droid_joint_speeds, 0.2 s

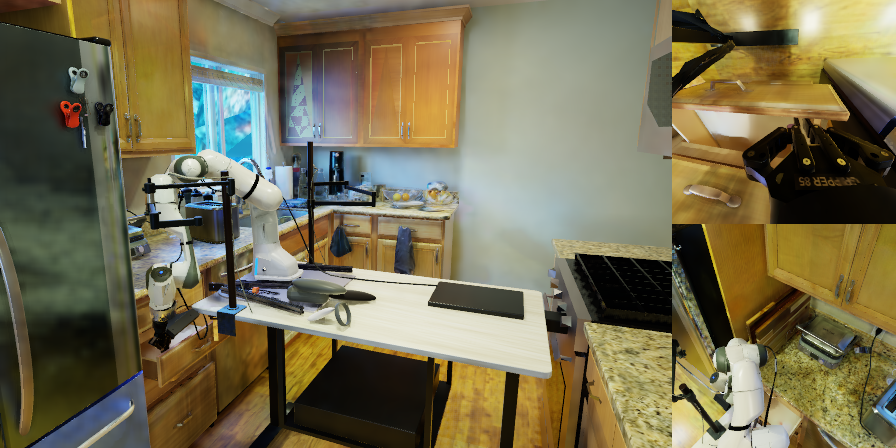R joints 47 55 14 -119 -77 150 130, 212 392 -212, 23 -19 -96, 4 98 -19, 10. Camera -934 1558 578, 36 -91 -20, -93 -37 0

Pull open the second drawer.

[0.00, 0.00, -0.01, 0.00, 0.00, 0.00, 0.00, 0.88]
